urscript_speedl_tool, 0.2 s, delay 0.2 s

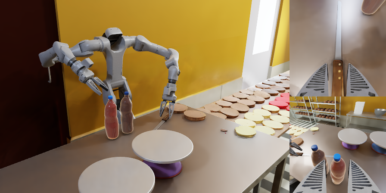R -253 504 1478, 73 60 -32, -40 0 -92, 69. L 151 777 1720, -20 90 -38, -90 -1 44, 62. Camera 812, 0 34 94, 100 0 0

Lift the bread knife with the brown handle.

speedl(in_tool([0.000, 0.000, 0.000, 0.00, 0.00, 0.00]), a=5) # right
rq_move(106) # right
speedl(in_tool([0.000, -0.004, 0.000, 0.00, -0.01, 0.00]), a=5) # left
rq_move(255) # left
